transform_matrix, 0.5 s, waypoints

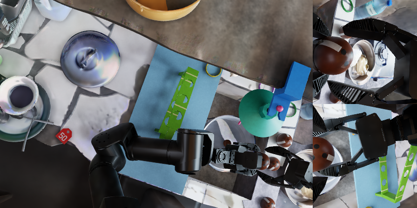R 316 -168 430, 8 65 -76, 99 -13 -1, 74. L 316 -170 385, 18 -84 -51, -98 -19 -2, 60. Camera 217 299 1380, 16 -7 -98, 33 -94 12
right matrix: 0.106 0.991 0.079 0.316 0.753 -0.132 0.645 -0.168 0.650 -0.009 -0.760 0.430; gripper: 0.074
left matrix: 0.080 -0.981 0.179 0.316 -0.508 -0.195 -0.839 -0.170 0.858 -0.024 -0.514 0.385; gripper: 0.060

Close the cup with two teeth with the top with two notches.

right matrix: 0.108 0.991 0.076 0.315 0.751 -0.132 0.647 -0.175 0.651 -0.013 -0.759 0.446; gripper: 0.082
left matrix: 0.079 -0.981 0.178 0.316 -0.509 -0.194 -0.839 -0.170 0.857 -0.024 -0.514 0.385; gripper: 0.019
